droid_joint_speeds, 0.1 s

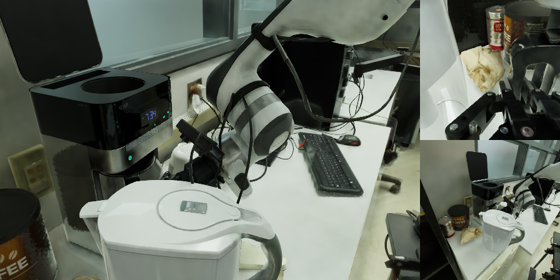R joints -4 30 2 -117 109 130 38, 689 107 266, 61 69 -39, 73 -68 -5, 20. Camera 407 512 654, 31 -84 -44, -94 -35 0

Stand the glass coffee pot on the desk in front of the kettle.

[-0.12, -0.14, -0.08, -0.24, -0.37, -0.30, -0.07, 1.00]
